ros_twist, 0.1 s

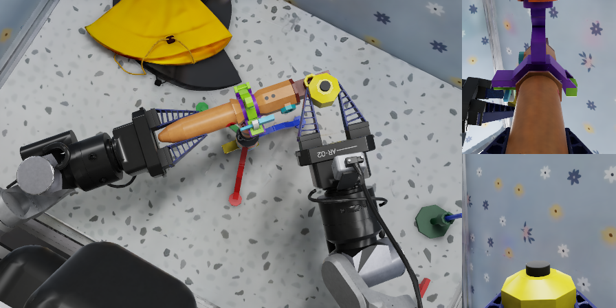R 496 -97 422, 72 65 24, 67 -74 2, 45. L 373 65 306, 74 -67 6, 67 74 1, 40. Camera 191 -101 1317, 16 9 -98, 48 -87 0

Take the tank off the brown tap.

right_twist: {linear: {x: -0.052, y: -0.045, z: -0.083}, angular: {x: -0.09, y: 0.20, z: -0.39}}
right_gripper: {position: 0.000}
left_twist: {linear: {x: 0.000, y: 0.000, z: 0.000}, angular: {x: 0.00, y: 0.00, z: 0.00}}
left_gripper: {position: 0.000}
